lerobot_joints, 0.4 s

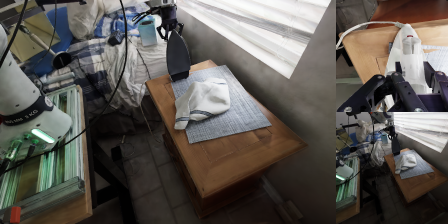R joints 48 51 -24 -83 5 116 128, 586 281 122, -12 -32 -94, 98 -18 -6, 36. Camera 297 -491 531, 17 64 -75, 92 -38 -12
{"j1.pos": 47.9, "j2.pos": 51.1, "j3.pos": -23.6, "j4.pos": -82.9, "j5.pos": 5.3, "j6.pos": 115.9, "j7.pos": 128.3, "grip.pos": 42}

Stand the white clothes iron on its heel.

{"j1.pos": 49.1, "j2.pos": 52.0, "j3.pos": -25.6, "j4.pos": -82.7, "j5.pos": 3.0, "j6.pos": 113.8, "j7.pos": 130.4, "grip.pos": 7}
